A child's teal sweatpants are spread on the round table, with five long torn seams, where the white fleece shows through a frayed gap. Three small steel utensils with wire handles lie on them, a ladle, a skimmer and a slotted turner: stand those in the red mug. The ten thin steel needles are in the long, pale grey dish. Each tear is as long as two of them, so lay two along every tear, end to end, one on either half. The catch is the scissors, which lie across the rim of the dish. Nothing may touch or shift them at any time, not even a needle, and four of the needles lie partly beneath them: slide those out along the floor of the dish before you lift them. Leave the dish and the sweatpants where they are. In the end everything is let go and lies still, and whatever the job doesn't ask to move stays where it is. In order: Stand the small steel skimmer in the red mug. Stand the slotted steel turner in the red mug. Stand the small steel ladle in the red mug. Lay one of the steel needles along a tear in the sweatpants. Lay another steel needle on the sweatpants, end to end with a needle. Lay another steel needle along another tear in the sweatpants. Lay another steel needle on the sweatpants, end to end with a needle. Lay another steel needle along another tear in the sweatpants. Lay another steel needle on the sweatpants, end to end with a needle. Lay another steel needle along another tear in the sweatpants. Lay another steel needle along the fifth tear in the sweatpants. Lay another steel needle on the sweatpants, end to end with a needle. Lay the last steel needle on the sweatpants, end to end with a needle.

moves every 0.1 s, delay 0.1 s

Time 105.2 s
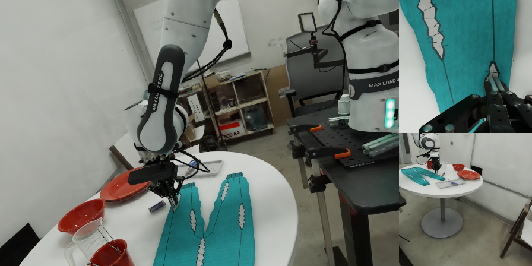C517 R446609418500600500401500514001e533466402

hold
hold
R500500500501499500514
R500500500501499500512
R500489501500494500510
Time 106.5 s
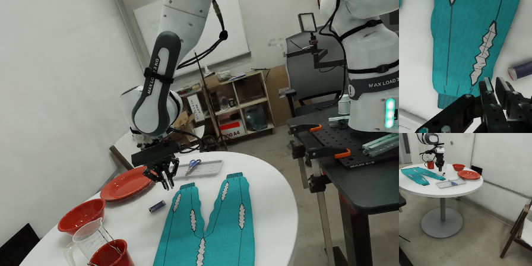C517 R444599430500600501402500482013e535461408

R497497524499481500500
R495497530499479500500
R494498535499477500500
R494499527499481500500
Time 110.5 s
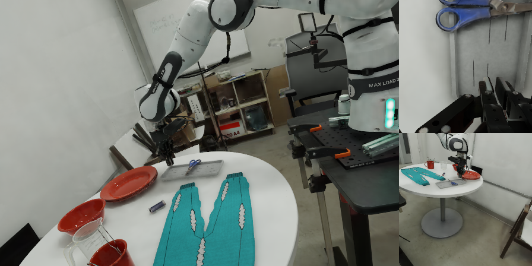C517 R437602485500600499464499407013e534481443

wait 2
R500507500
R500514500
R499518500
R498519500
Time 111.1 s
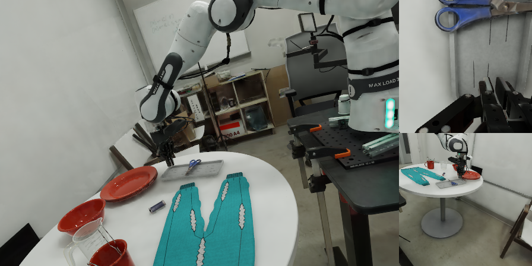C517 R437604485500600499464499407013e533482443

R497516501
R496513501
R496509501
R497508501
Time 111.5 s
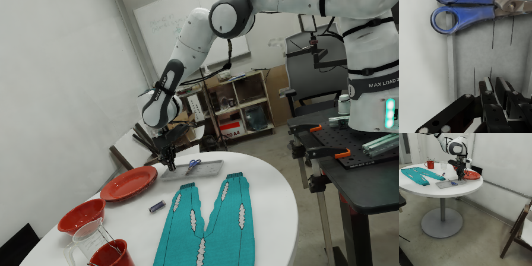C517 R437609485500600499464499407013e533486443

R497507501
R498506501
R498504500
R498503500
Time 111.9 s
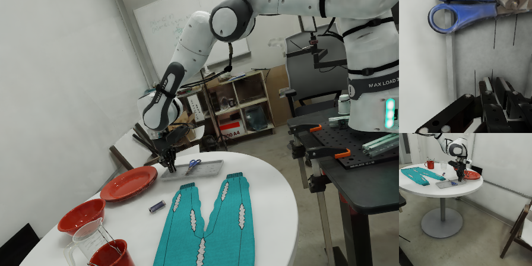C517 R436611485500600499464499407013e532488443

R498502500
R498501500
R499501500
hold
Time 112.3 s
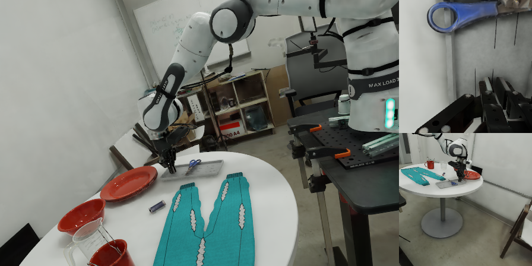C517 R436611485500600499464499407013e532488443

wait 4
R500501500501500499488
R500501500501500499488
R500501500501500499489
hold
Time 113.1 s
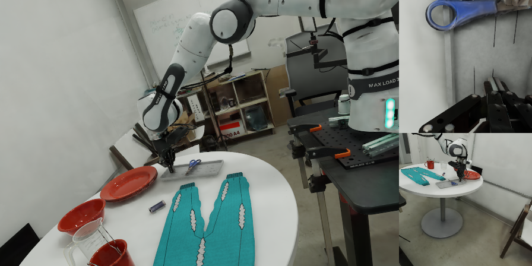C517 R436611485499600499464499407001e532489443

R502501501
R502501501
R502501501
R502501501
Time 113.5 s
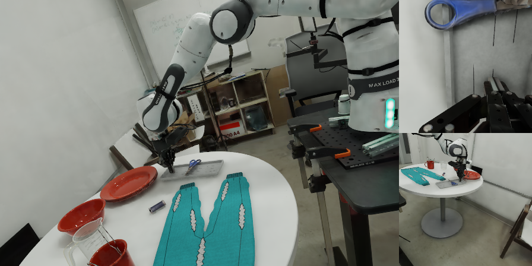C517 R435611485499600500465500406001e532489443

R502501501
R502501501
R502490501
R502478501
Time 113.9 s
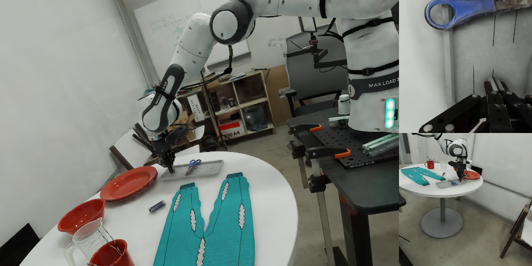C517 R435611485500600500464500407001e532489443

R503464495499502500499
R504450488499503500499
R508453476499511500499
R514461465499518499499
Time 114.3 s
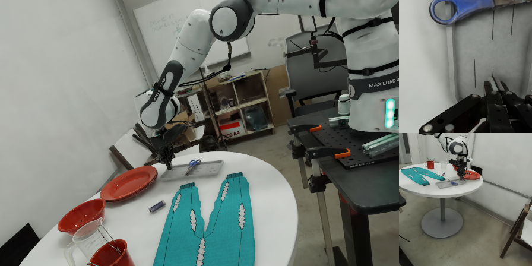C517 R434606485499600501462500408001e532486442

R519474457498523499499
R520483454498525499499
R520487454498527501499
R519489456498527502499
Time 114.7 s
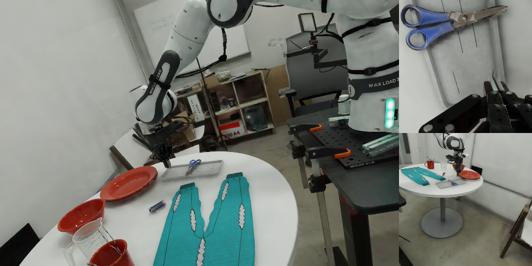C517 R436601475502600502443502418001e532477436

R519488457498528502499
R518487457498528503499
R518486457498528503499
R518487457498528503499
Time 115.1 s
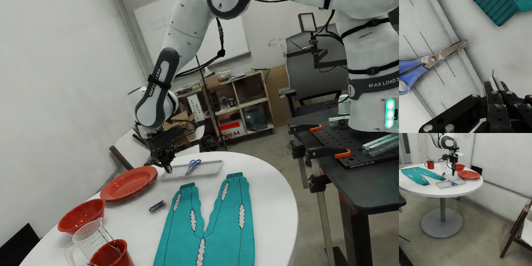C517 R438602464502600502423503437001e532472429

R519487457497529503499
R519487457497529503499
R519487458497529502499
R519487458498528502499
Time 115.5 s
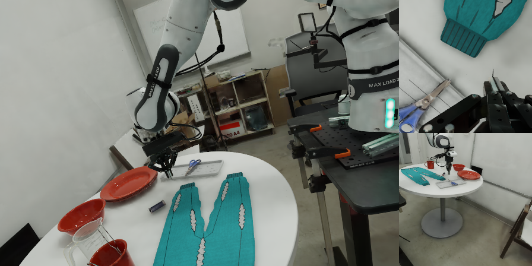C517 R440602453502600502408502461001e532468422

R519488458498528502499
R519488458498528503499
R519489458498529503499
R519490459497528503499
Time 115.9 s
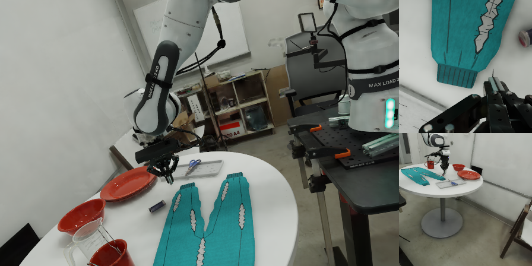C517 R443602442502600502401502487001e533466414

R517490470497521502499
R516497478497515502499
R514502485497510502499
R513506488497508502499
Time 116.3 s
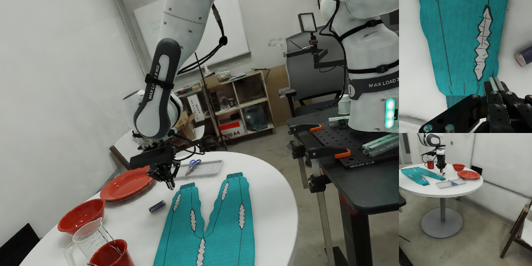C517 R445602433502600503400502506001e533464408

R511505489497506503499
R508507490497504503499
R506507491497503503499
R505507492497503502499
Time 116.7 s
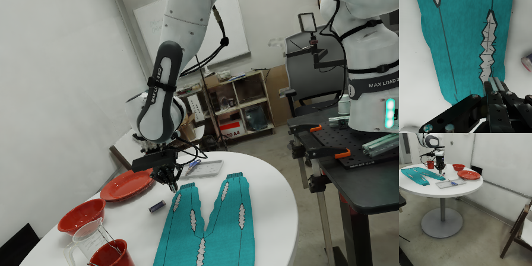C517 R447605432502600502401501511001e533465408

R505507492497502502499
R503505492497502502499
R502505492497502503499
R501505492497502503499
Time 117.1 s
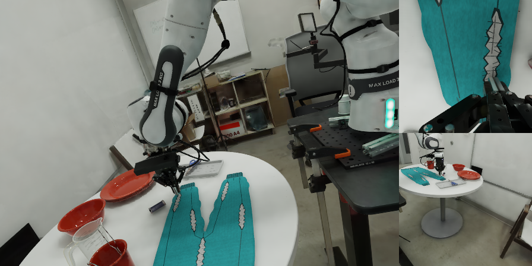C517 R448608432502600503401502511001e532466407

R500503491497502503499
R500502491497502503499
R500499491496502503499
R499498491496502503499
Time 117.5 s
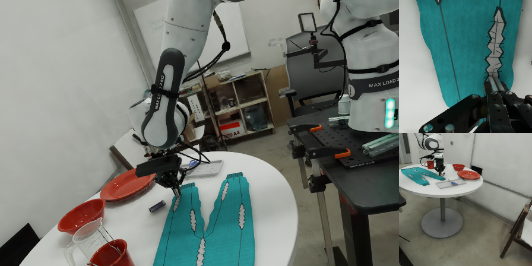C517 R448609432502600503401502512001e532467407

R499498491496501503499
R499498491496501503499
R501498492497501502499
R503498495
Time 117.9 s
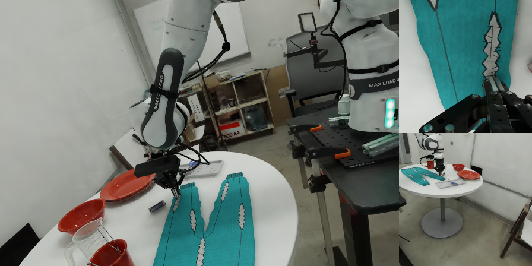C517 R447609431500600502401500513001e532467407

R504498498
R504497500
R504496500
R503496500
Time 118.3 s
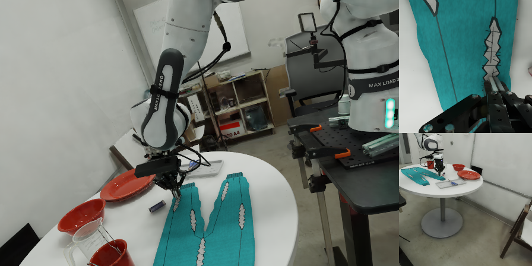C517 R447610430500600501401499513001e532467407

R502495500
R501496499
R501498499
hold
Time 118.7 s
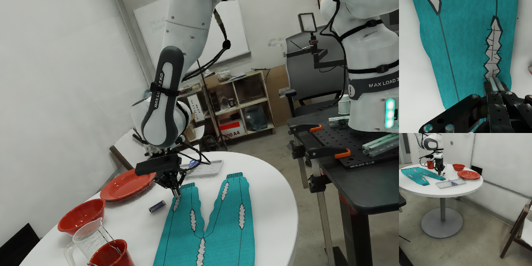C517 R448609430499600500401499513001e532466407

hold
hold
hold
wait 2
R499501501500499500514
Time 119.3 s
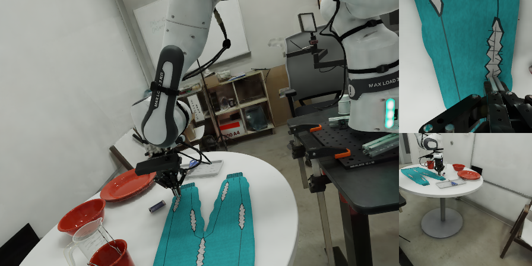C517 R448608430500600500401500513001e533465407

R499501501500499500512
R499490501500494500510
R499480501500488500500
R498471509500481500500
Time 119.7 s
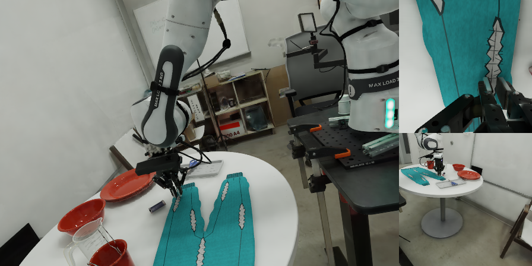C517 R448608430499600500401499510013e533465408

R499464517500477499500
R501471529501474498500
R501480538501473498500
R501490542501473498500
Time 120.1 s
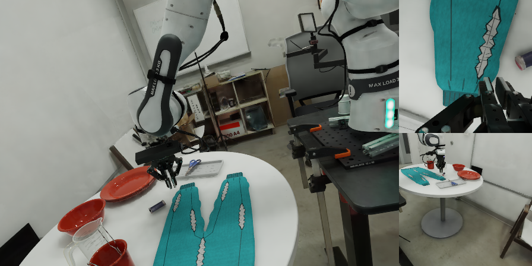C517 R445600435498600500401498488013e535461411

R499497543500473498500
R496499543500473497500
R492500543501472498500
R489501543501472498500
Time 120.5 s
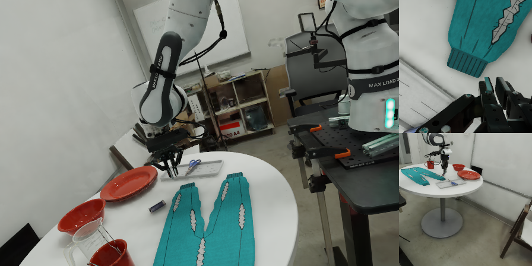C517 R446597448498600499408498462013e536460420

R487504544501472498500
R487507544501472498500
R486509545502472498500
R486509546502472498500
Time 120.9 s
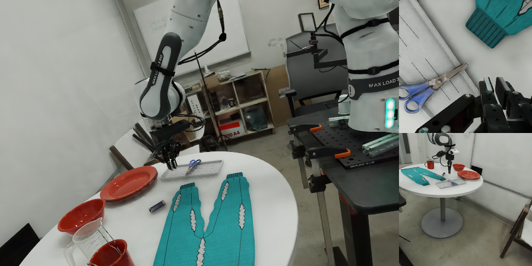C517 R444596461498600498422497438013e536462428

R486509546502472498500
R486509546502473498500
R486509545501474498500
R488509534501480498500
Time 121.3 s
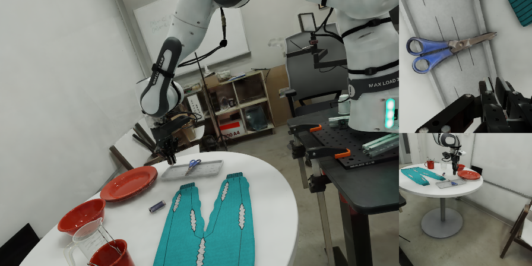C517 R442596474498600498442498419013e536467436

R488509530501483499500
R489509526502484499500
R490509523502485498500
R491509522502487498500
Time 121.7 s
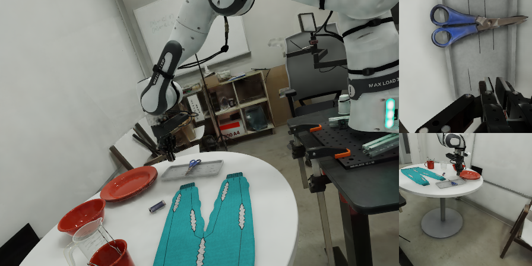C517 R440596482498600498457497410013e536471441

R493509517502491498500
R494512514502494498500
R495514511502495498500
R495515510502496498500
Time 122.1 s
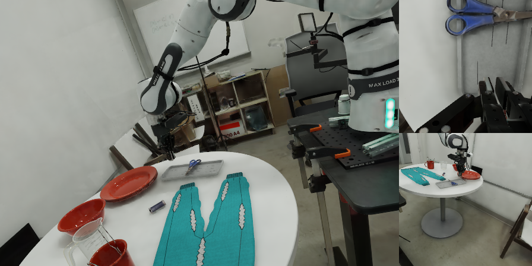C517 R439597486498600498465497406013e536474443

R495516510502496498500
R496516510502497498500
R496514510502497498500
R497512508502498498500
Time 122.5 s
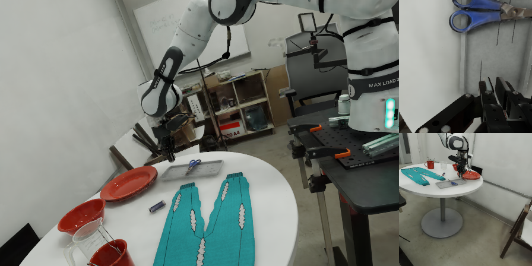C517 R439599488498600498467497406013e535477444

R497509507502498498500
R497508505502499498500
R498507505502499498500
R498507505502499498500
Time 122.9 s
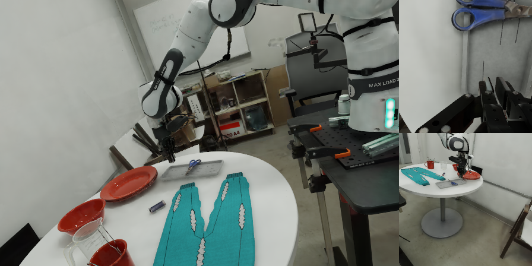C517 R439600488498600498468498405013e535479445

R498506504
R497504503
R498502502
hold
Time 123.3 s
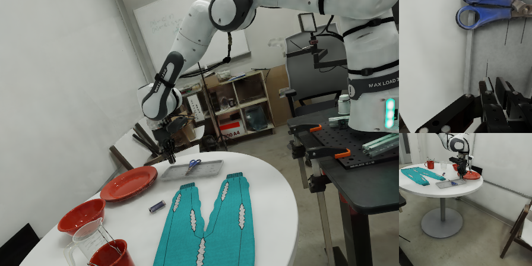C517 R438602490500600499470499405013e534481445

hold
hold
hold
hold
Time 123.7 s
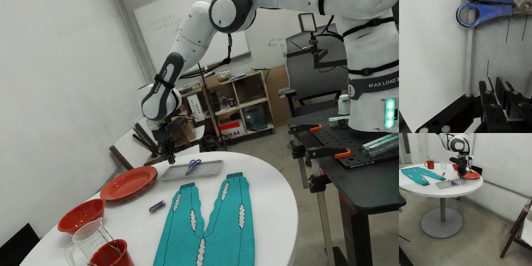C517 R438602490500600500469500405013e534482445

hold
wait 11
R501507499
R501513499
R500517500
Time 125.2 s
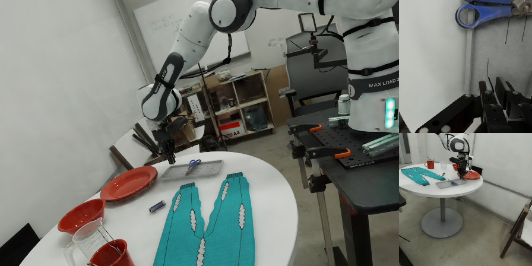C517 R438603490500600500469500405013e534482445

R499519501500501500500
R497519502
R495518503
R492515504
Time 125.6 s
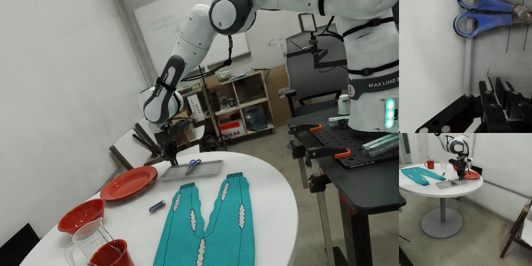C517 R440606489502600499468499405013e534483445

R490514505
R489513506501501503500
R489512506501501503500
R489511506501501503500
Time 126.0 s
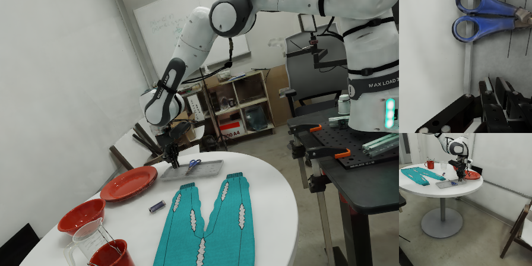C517 R441609488503600498468499405013e534485445

R488510506502501503500
R488509505502501503500
R488508505502501503500
R488508505502500503500
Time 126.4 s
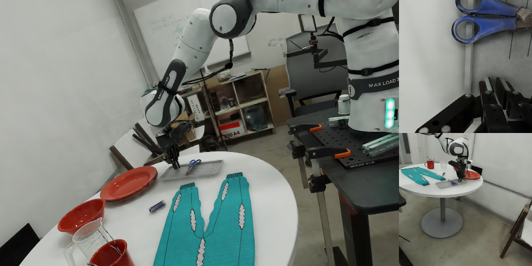C517 R441610488503600498467499405013e534486445

R488508505502500503500
R488508505502500503500
R490507504
R493505503
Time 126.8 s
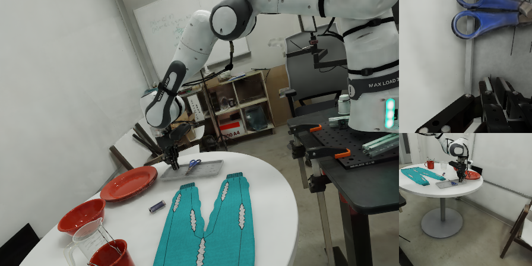C517 R440611489501600499467499405013e533487445

R496503502
R500500500
hold
R502499499
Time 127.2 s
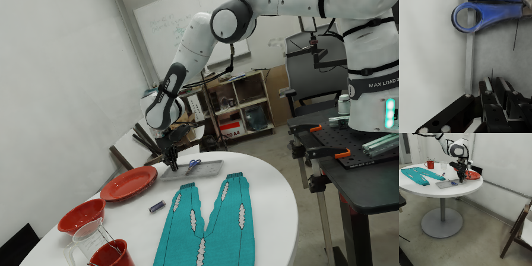C517 R438611490500600500467500406013e533488446

R502499499
R502499499
R502500499
R502501499
R502501499500500499488
R502501499500500499488
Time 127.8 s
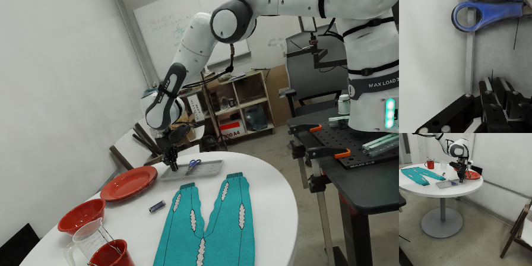C517 R438611490500600500467500406012e533488446

R502501499500500499489
R502500499
R502500499
R502500499
R502500499
R502500499
R502500500
R503500500
R503489500
R502477500
R504461488499503499499
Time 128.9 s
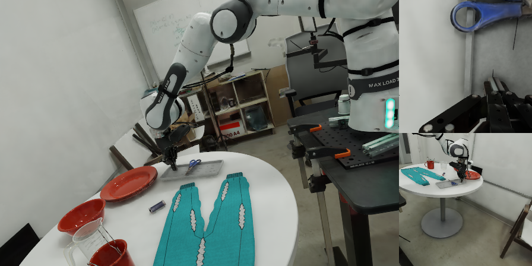C517 R438611490500600500467500406001e533488445

R505446477499506499499
R510452462499510499499
R515464452499513499499
R520479447499515498499
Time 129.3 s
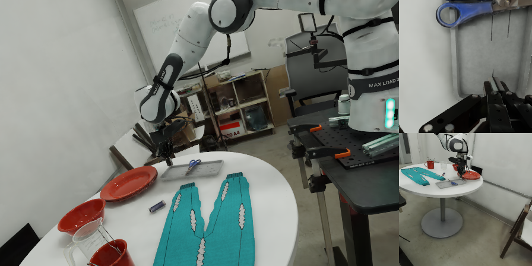C517 R436602484499600500461500408001e533481442

R519488461500512499499
R520492463500513500499
R522492464499515501499
R523491459499517502499
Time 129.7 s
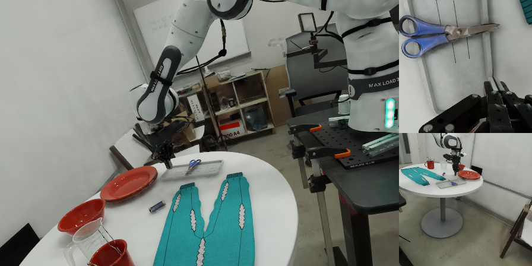C517 R439600471502600501450502413001e533473436

R520489467499513502499
R523487465499513502499
R526487464499515502499
R530488460498517502499
